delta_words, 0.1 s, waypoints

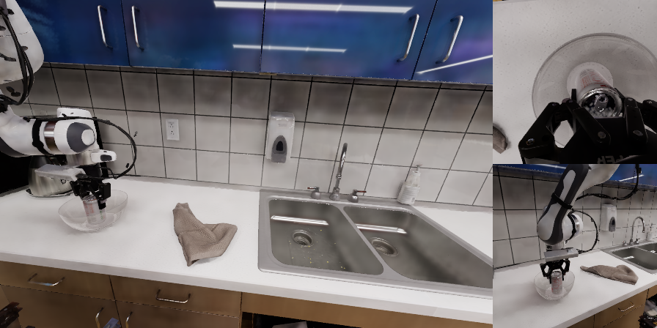R -543 382 571, 0 100 -2, -99 1 15, 58. Camera 461, 2 31 95, 100 -6 0

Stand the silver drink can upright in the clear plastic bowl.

R left 3 down 8 away 12 tipaway 1 close 41
